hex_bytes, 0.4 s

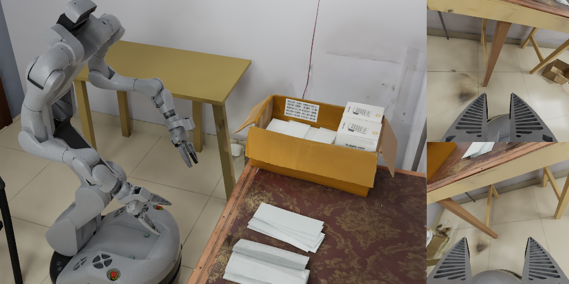R -199 1337 1415, 67 73 10, -28 37 -88, 119. L -99 1367 1827, 42 79 -45, -45 -25 -86, 49. Base. Camera 1301, 0 56 83, 100 0 0

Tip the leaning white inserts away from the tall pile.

A0358C471B6A84EA3401A801A5739C5258F77BA960800800800
